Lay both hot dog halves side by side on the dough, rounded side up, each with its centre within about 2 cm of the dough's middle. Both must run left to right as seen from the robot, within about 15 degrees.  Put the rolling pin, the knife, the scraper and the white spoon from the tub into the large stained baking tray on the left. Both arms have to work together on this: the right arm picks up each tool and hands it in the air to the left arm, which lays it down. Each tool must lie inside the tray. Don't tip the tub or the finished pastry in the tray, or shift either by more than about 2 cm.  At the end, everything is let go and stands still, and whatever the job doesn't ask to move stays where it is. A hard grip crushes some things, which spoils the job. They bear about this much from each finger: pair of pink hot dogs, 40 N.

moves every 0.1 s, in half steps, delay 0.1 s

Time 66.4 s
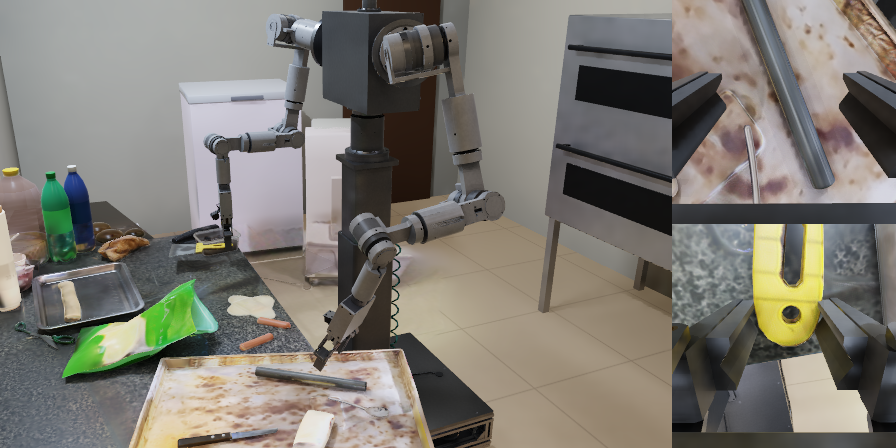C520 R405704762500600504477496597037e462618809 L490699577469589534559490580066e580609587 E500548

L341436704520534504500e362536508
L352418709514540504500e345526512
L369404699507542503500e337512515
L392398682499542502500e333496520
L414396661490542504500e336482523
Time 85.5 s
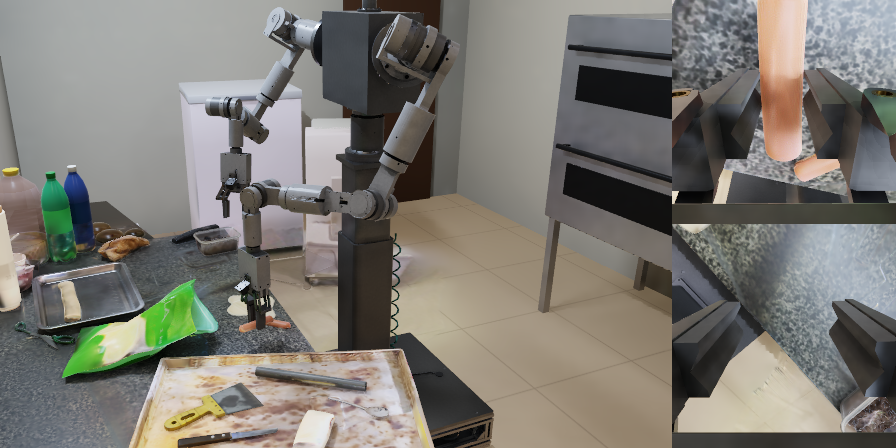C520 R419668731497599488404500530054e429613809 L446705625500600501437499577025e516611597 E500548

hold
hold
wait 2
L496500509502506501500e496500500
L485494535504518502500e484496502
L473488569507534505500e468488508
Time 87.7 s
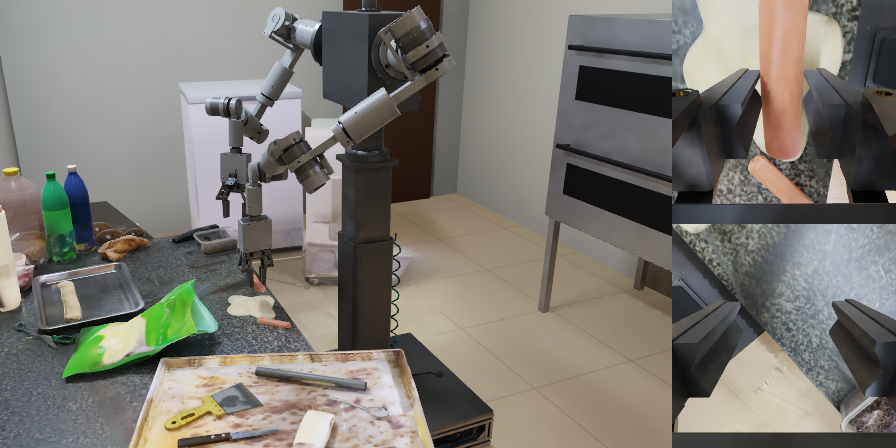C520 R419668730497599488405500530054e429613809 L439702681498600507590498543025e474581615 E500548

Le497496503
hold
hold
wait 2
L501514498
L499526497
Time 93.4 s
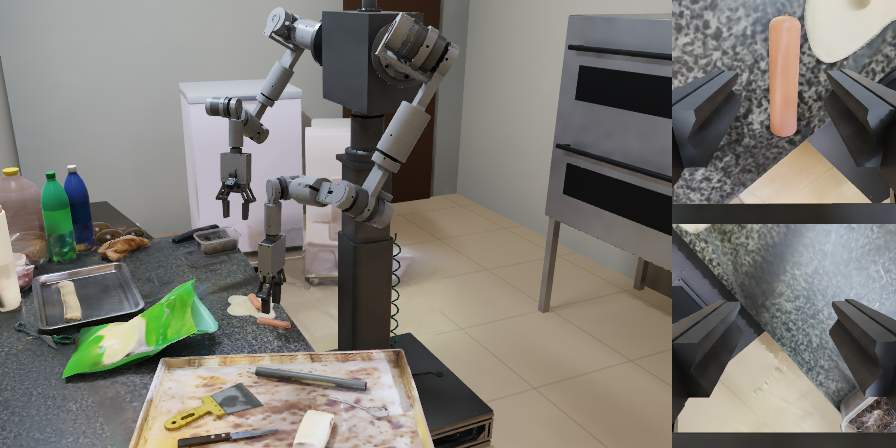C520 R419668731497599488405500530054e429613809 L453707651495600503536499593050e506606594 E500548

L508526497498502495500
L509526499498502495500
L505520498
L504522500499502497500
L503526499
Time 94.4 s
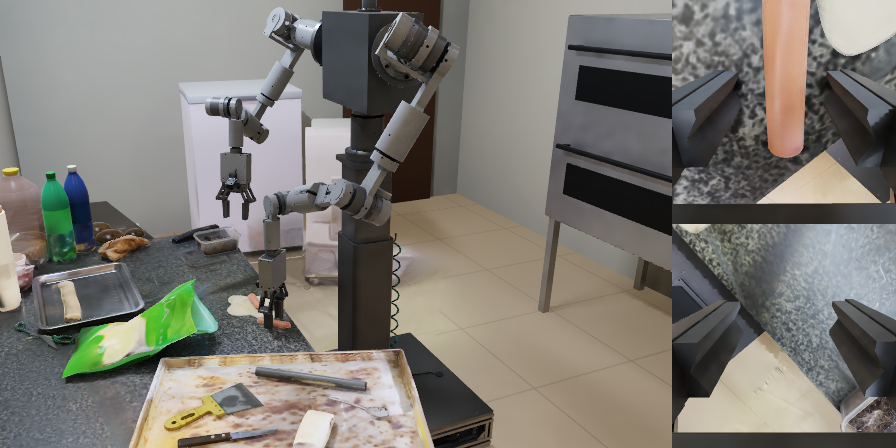C520 R419668731497599488405500530054e429613809 L455719650500600501537500593050e505606599 E500548

L500502500501500498495
L499500502500500500491
L500500500500500500491
L500502500500500500491
L500502500500500500491
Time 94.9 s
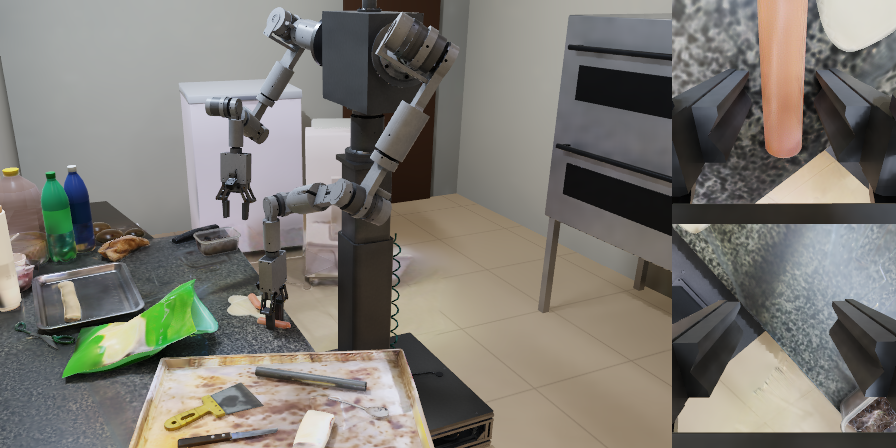C520 R419668731497599488405500530054e429613809 L456720650501600501538499593037e505606599 E500548

L500500500500500500491
L500500500500500500491
L500502500500500500491
L500502500500500500491
L499500502500500500491
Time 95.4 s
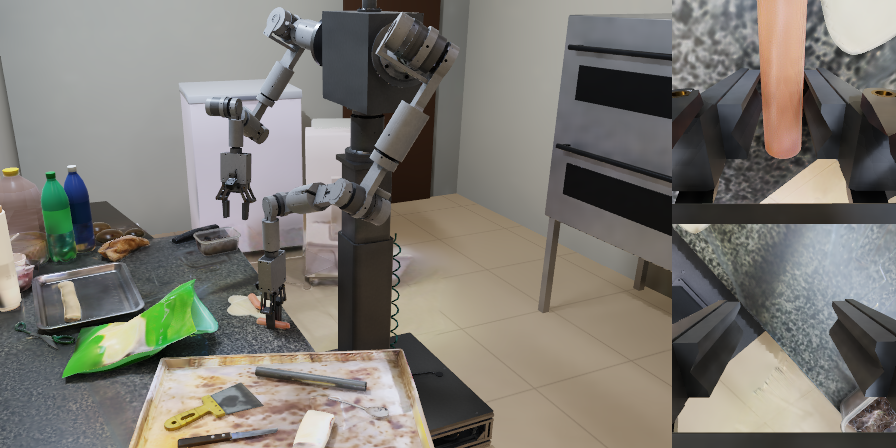C520 R419668731497599488405500530054e429613809 L455719650500600501538499593024e505606599 E500548

L499500502500500500495
L500500500500500500495
L502488501500500500495
L500476500500500500506
L500474500
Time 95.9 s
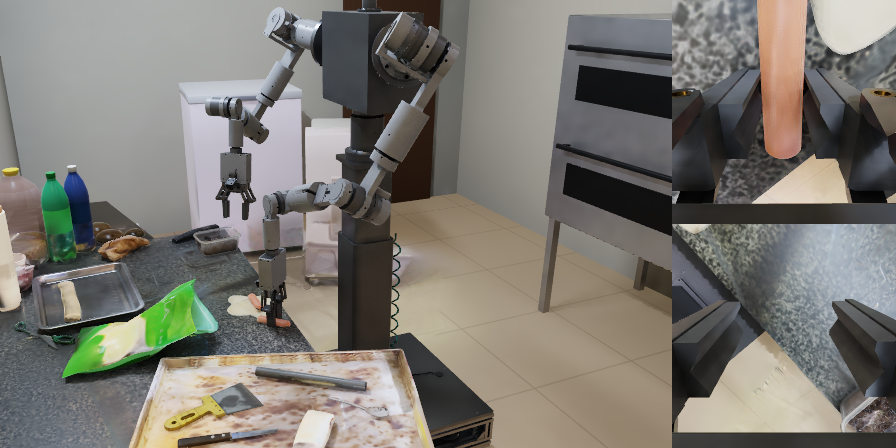C520 R419668730497599488405500530054e429613809 L455718651501600501538499593024e505606599 E500548

L499474497
L499476497
L499476497
L500474500
L500474500
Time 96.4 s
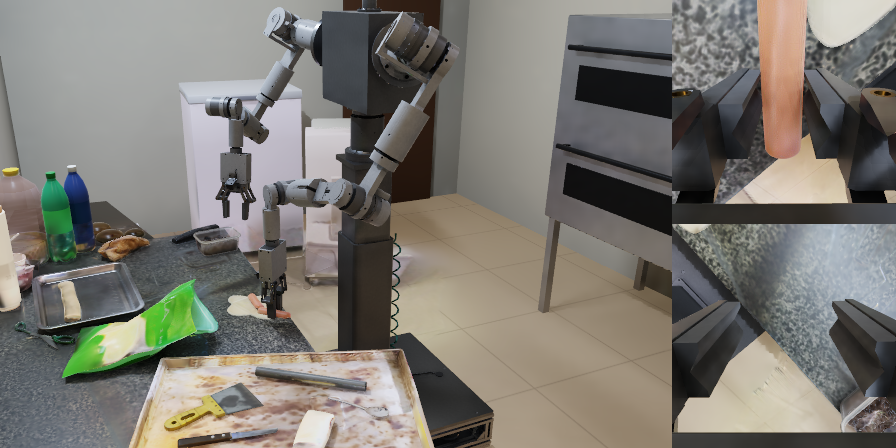C520 R419668730497599488405500530054e429613809 L456711651501600501538499593024e505606596 E500548

L500474500
L501474498
L499486497
hold
hold
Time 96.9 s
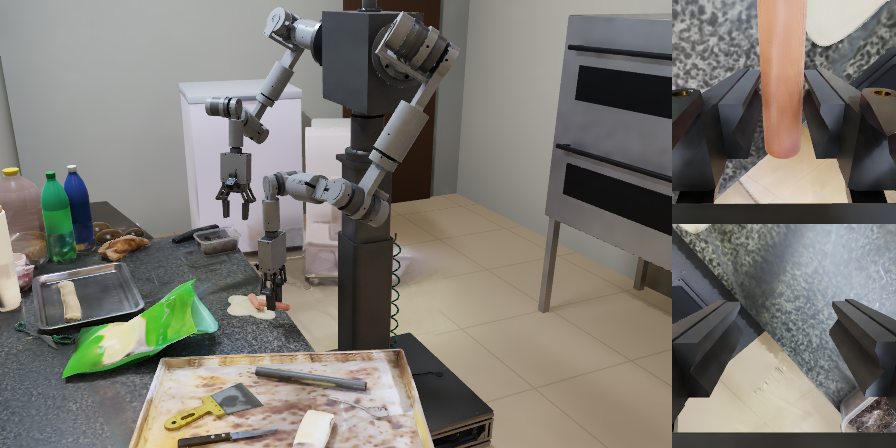C520 R419668730497599488405500530054e429613809 L456705651501600501538499592024e503605595 E500548

hold
L499502513501506498500e491496507
L494504545505524498500e466484518
L484502578510544498500e437468532
L474500591510556498500e415450546
L461498586506560501500e408436558
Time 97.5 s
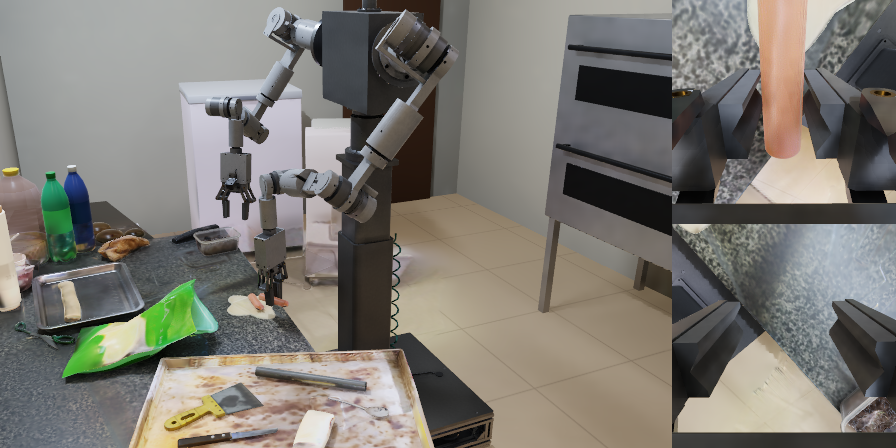C520 R419668730497599488404500530054e429613809 L454706662504600505559494580024e495599599 E500548

L443492567505558504500e411426562
L425486548503550508500e420422559
L415482531501540513500e435428555
L420480518499530513500e453440543
L446486510499516508500e472464529
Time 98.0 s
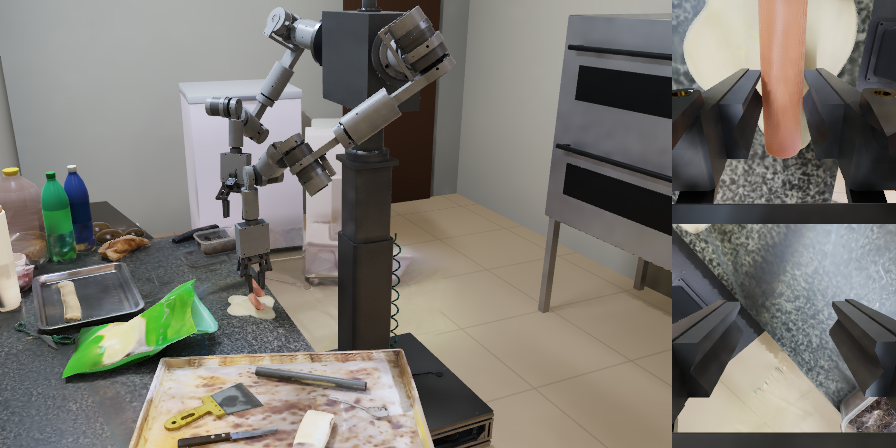C520 R419668730497599488405500530054e429613809 L437703677500600507590497543024e475582613 E500548

L479494504e491486511
hold
hold
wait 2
L500512500
L501524503
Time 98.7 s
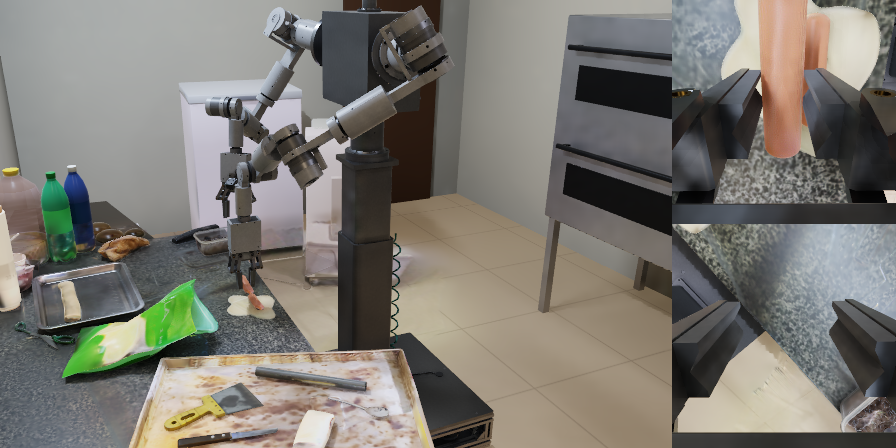C520 R419668731497599488405500530054e429613809 L432702677498600506592500539024e472578617 E500548

L505528504
L503520503
L502520501
L502526501
L504528502
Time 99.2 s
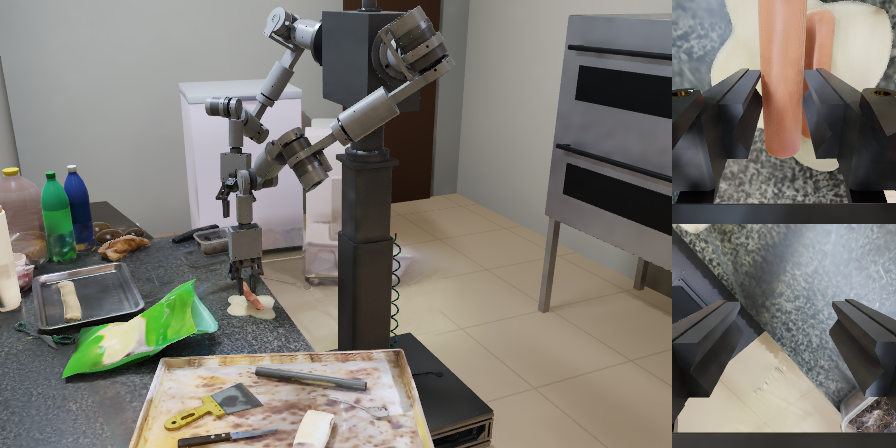C520 R419668731497599488405500530054e429613809 L432708678498600506592500539024e475581621 E500548

L504520502
L502514501
L500514500
L501508503500500500514
L501502503500500500512
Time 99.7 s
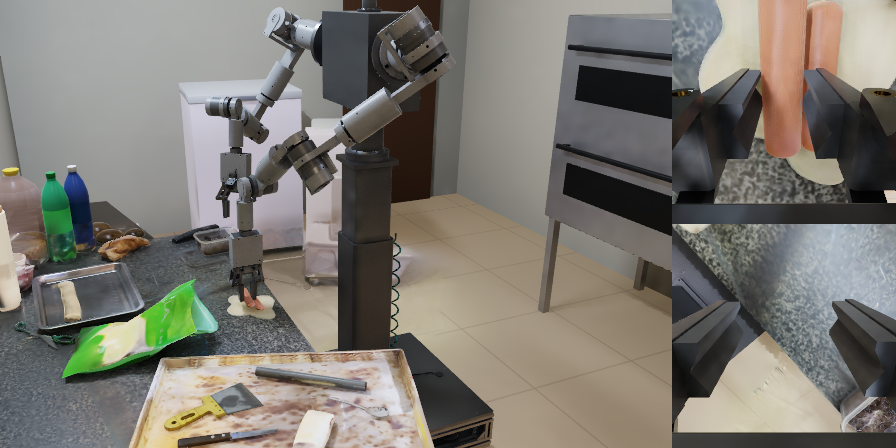C520 R419668731497599488405500530054e429613809 L432713678498600506592500539025e477583625 E500548

L500500500500500500508
hold
hold
hold
L500490500
L500478500
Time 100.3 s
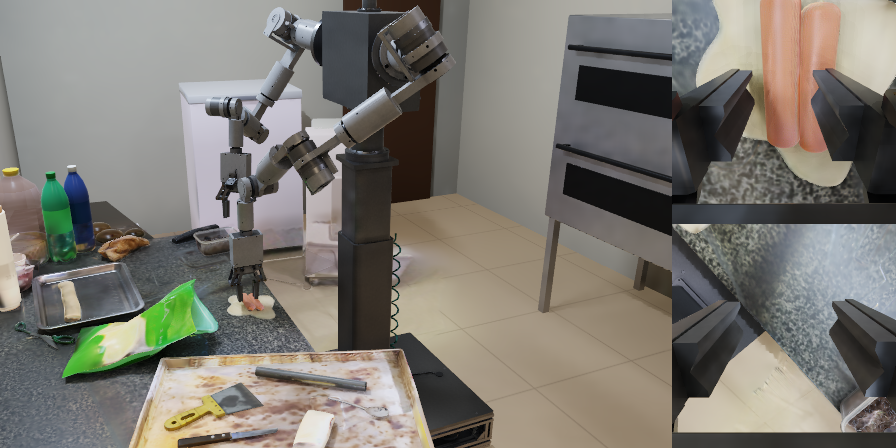C520 R419668731497599488405500530054e429613809 L433713678498600507592499539035e477583625 E500548

L498472499
L499476497
L498476499
L498474499e481476483
L498472499e479476482
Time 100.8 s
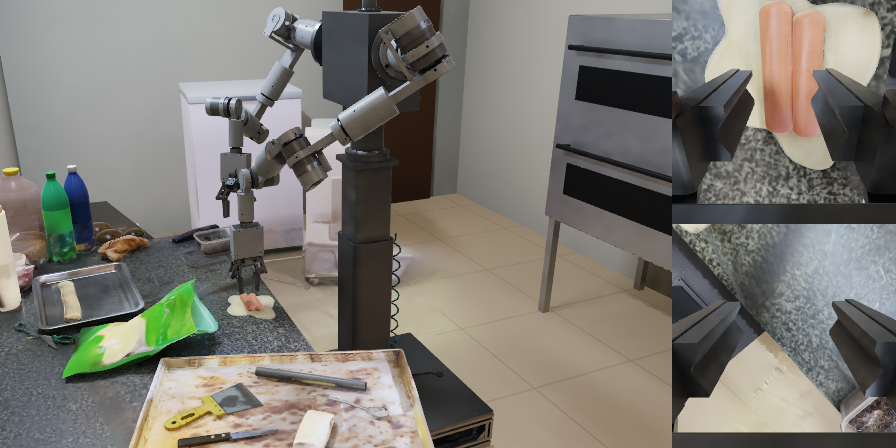C520 R419668731497599488405500530054e429613809 L433706679498600507592499539035e474580620 E500548

L496474498
L496488498
hold
hold
hold
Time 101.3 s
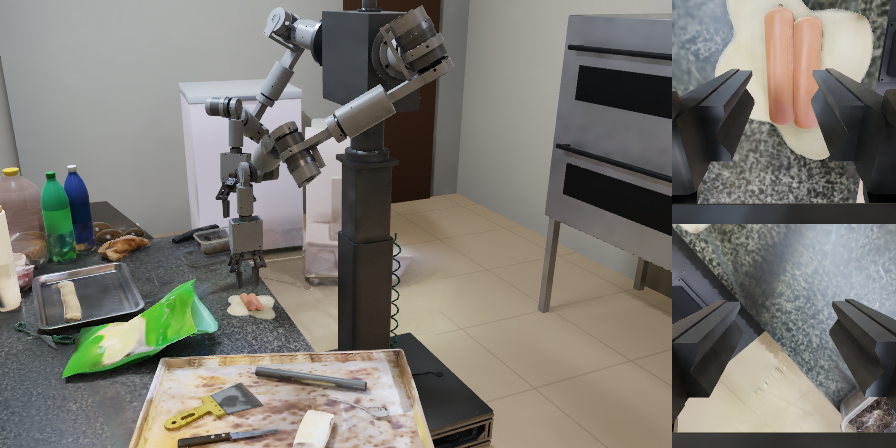C520 R419668731497599488405500530054e429613809 L433702679498600507592499539035e471577618 E500548

L496504509506500502495
L491510520509500504495
L490512524509500504491
L492512525511500505491
L496508514507500503491
L495508513506500502491
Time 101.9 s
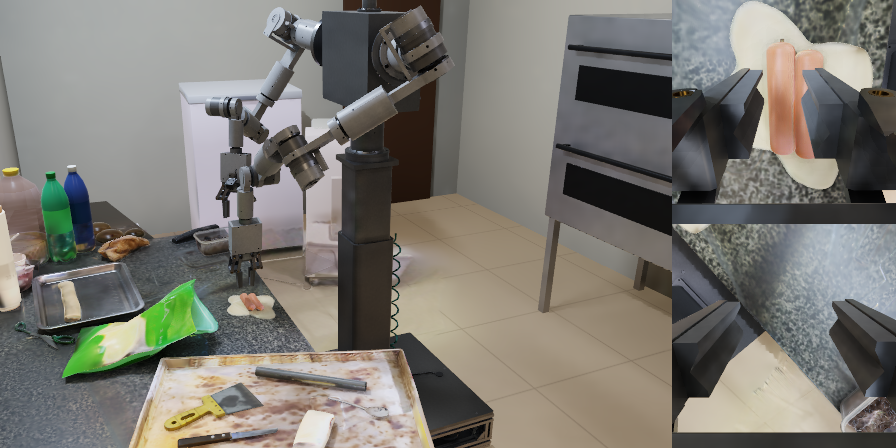C520 R419668731497599488405500530054e429613809 L431704684494599514592500539022e472579617 E500548

L491510522509500504491
L491512522511500505492
L491512522511500505494
L496508514506500502495
L496508514506500502500
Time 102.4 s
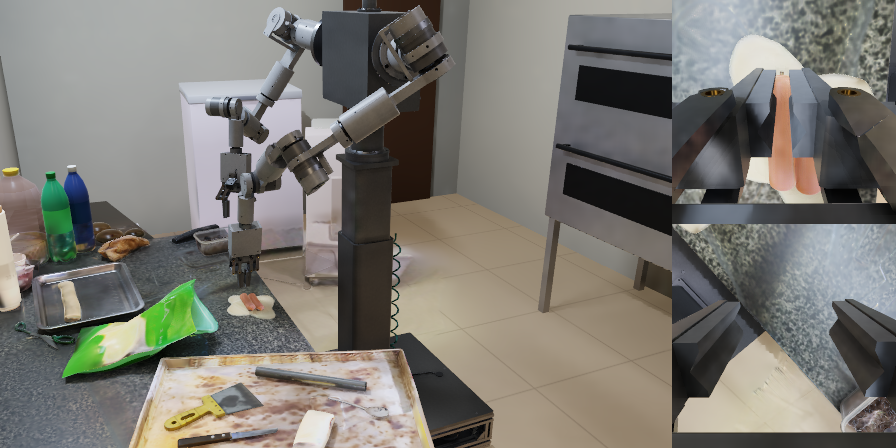C520 R419668731497599488405500530054e429613809 L428706689491597523592500539005e475581616 E500548

L491510522509500504500
L490514524512500503500
L492514525512500503500
L496508514
L500514504
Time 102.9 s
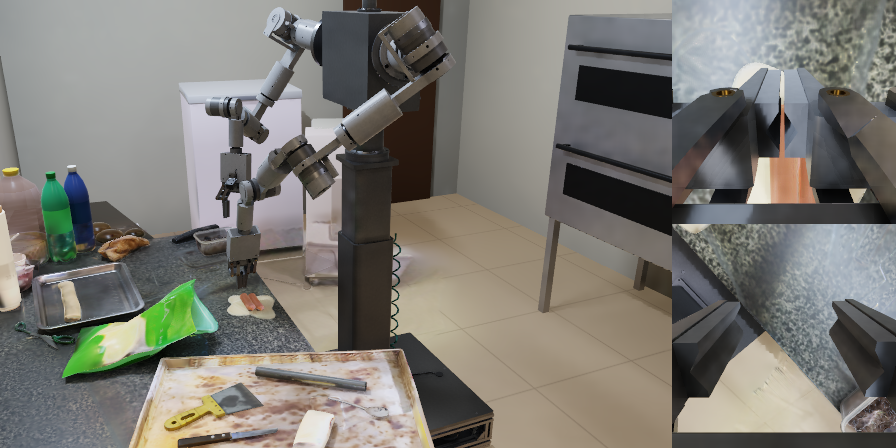C520 R419668731497599488405500530054e429613809 L426709693488594530592499539002e477585618 E500548

L498524504
L500528504502500501500
L502518505
L503512503
L501512503
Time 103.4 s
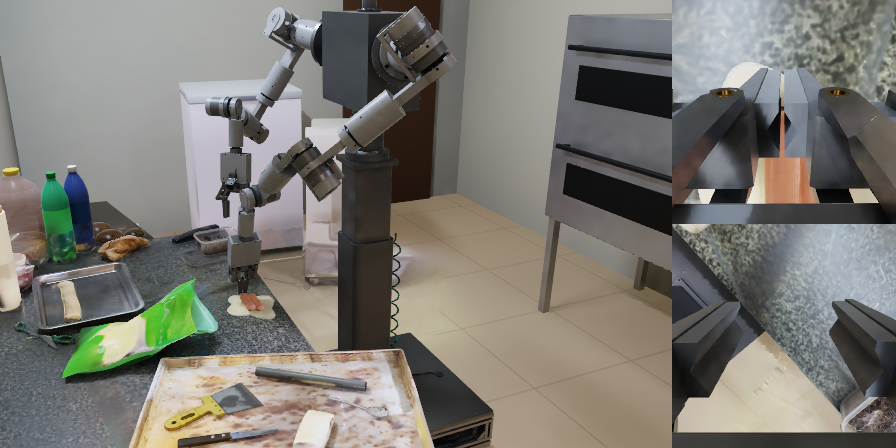C520 R419668731497599488405500530054e429613809 L426714694487594531592500539002e480587621 E500548

L500508489
L502502479
L498500473
L497502472e488492473
L498498488e487490486
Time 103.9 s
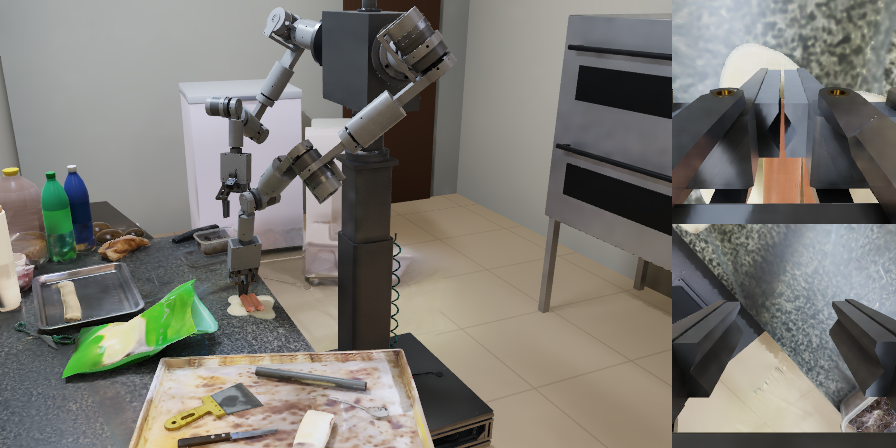C520 R419668731497599488405500530054e429613809 L426715691487594532592499538002e480587619 E500548

L496492500
L498482504
L500476500
L497474497
L497482497
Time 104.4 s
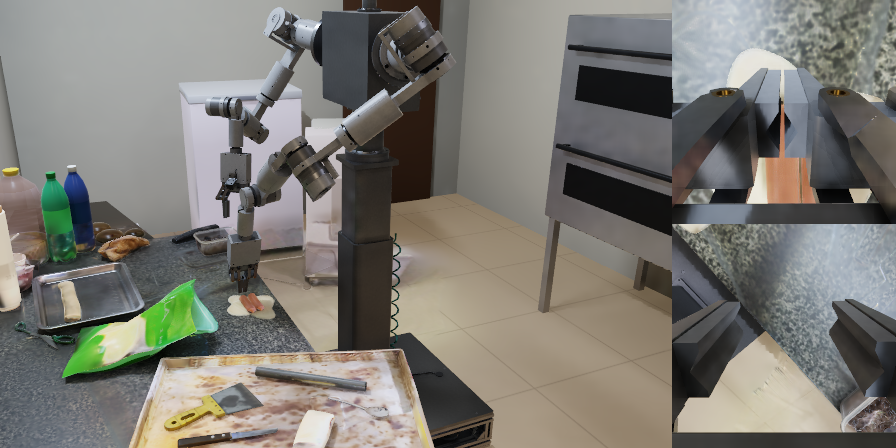C520 R419668731497599488405500530054e429613809 L426711691488594532592499539002e477584615 E500548

L504486491494500498540
L509484484487500495540
L510482482484502496540
L512482483487500495526
L510484482487500495514
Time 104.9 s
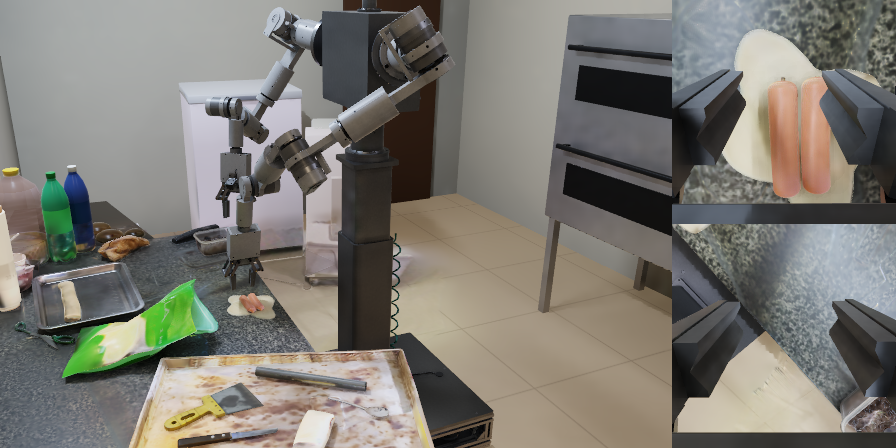C520 R419668731497599488405500530054e429613809 L428706687491597523592499539050e473580614 E500548

L510484481485500494505
L512484481485500494500
L512484483485500494500
L509490489491500496500
L503496497
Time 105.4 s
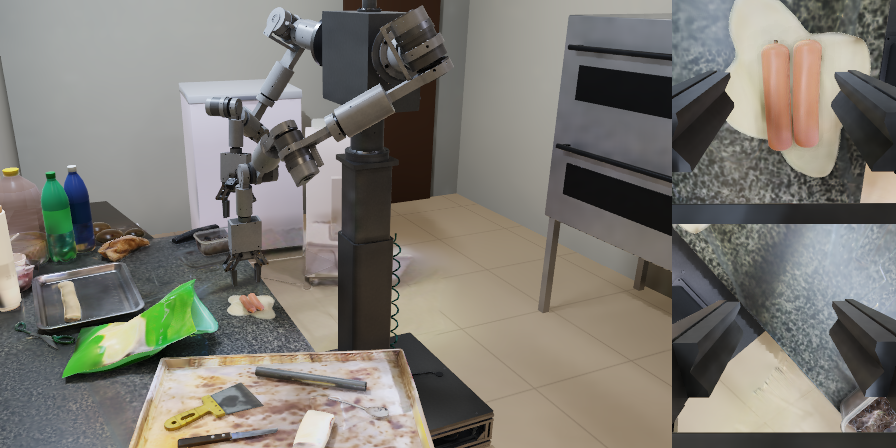C520 R419668731497599488405500530054e429613809 L431702682497599511592499539058e470575618 E500548

hold
hold
hold
L502492494e494494493
L508468482496500498500e483476478
L513444464491502496500e473458467
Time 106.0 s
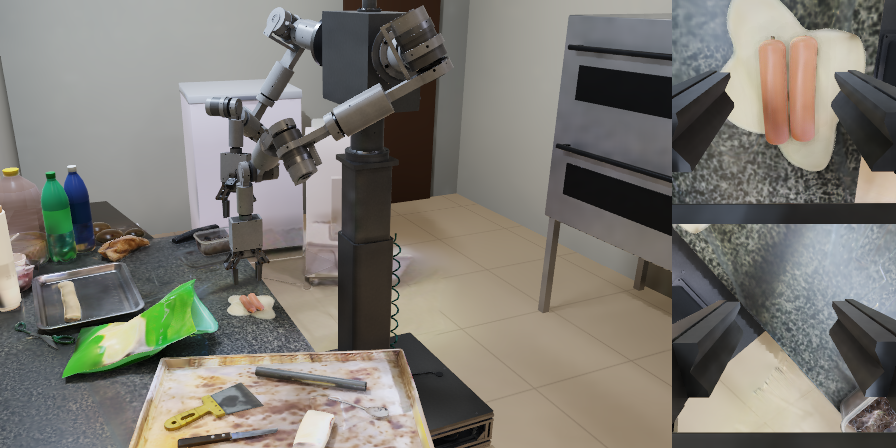C520 R419668731497599488405500530054e429613809 L433700681497600510592499539058e469573617 E500548

L514430456489502495500e470446459
L513434453490500498500e472448458
L508456466494500499500e482464471
L501482487e494486489
hold
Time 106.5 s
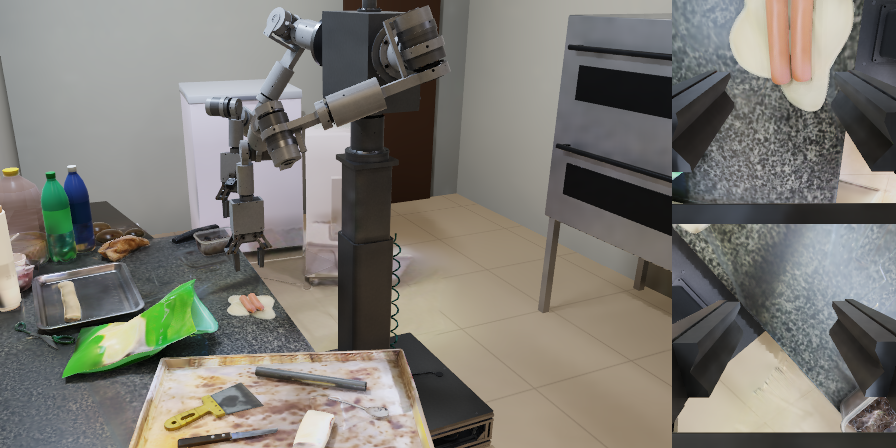C520 R419668731497599488405500530054e429613809 L436686671500600502592500538058e463563609 E500548

hold
hold
hold
hold
hold
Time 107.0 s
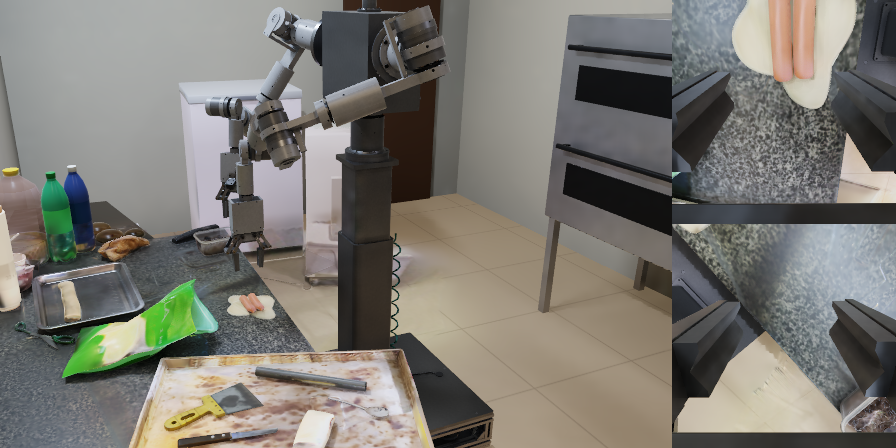C520 R419668731497599488405500530054e429613809 L435685671500600502592500539058e463562608 E500548

hold
hold
hold
hold
hold
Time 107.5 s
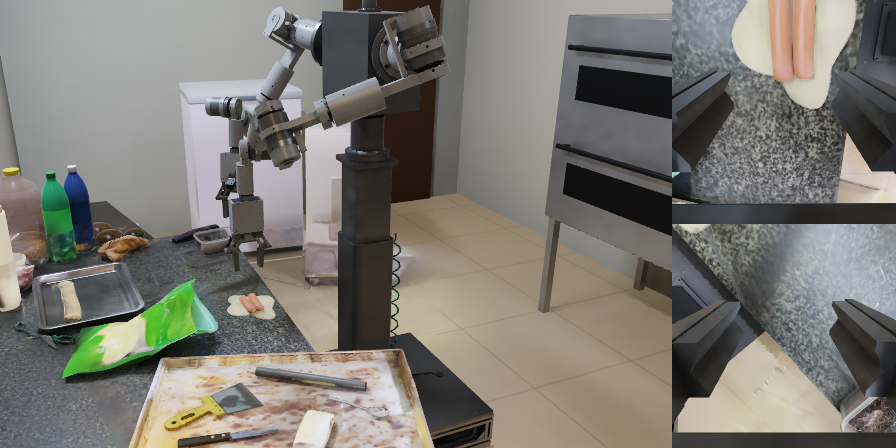C520 R419668731497599488405500530054e429613809 L435685671500600502592500539058e463562608 E500548

hold
hold
hold
hold
hold
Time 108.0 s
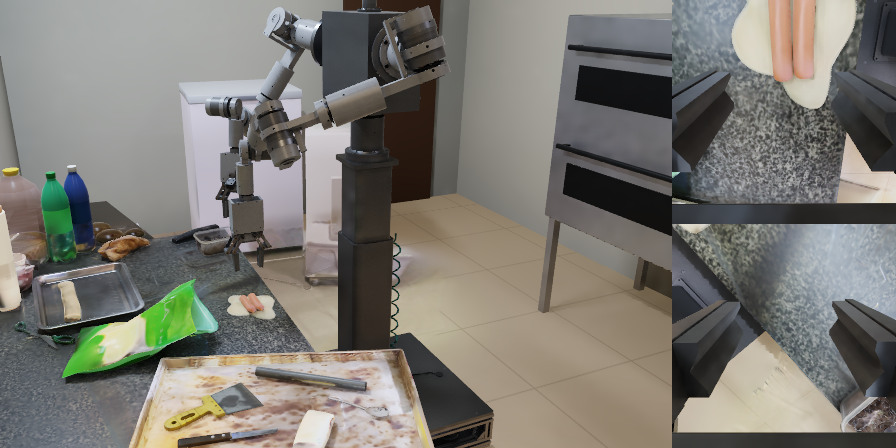C520 R419668731497599488405500530054e429613809 L435685671500600502592500539058e463562608 E500548

done
